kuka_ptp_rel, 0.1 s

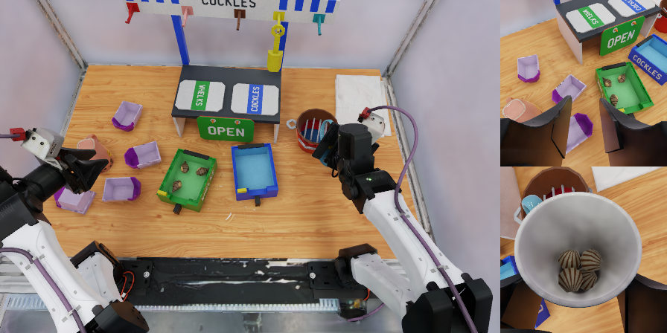R joints 13 55 37 -18 20 30, 300 -279 147, 81 -16 -57, -34 -91 -23, 75. L joints 44 37 45 -46 71 37, 214 295 259, 84 -50 -21, -52 -86 -1, 35. Camera -112 -39 855, 46 -1 -89, 0 -100 2

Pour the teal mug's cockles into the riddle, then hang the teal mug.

R: PTP_REL {A1 -1.04, A2 4.80, A3 2.49, A4 1.87, A5 -6.19, A6 -0.41}
R: GRIP(64.4)
L: GRIP(36.0)
